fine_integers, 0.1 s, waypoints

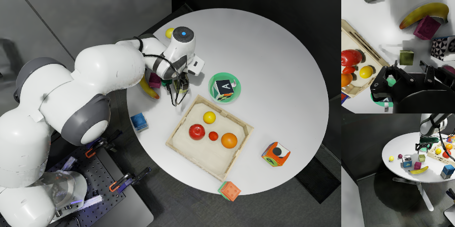R 662 85 89, 0 0 -100, 39 92 0, 78. Camera 340 -255 1063, 18 24 -95, 78 -63 -1
66229,8452,8890,6201,30796,-28,7769

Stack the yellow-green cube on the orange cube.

66568,8387,7863,6071,30790,-31,7766
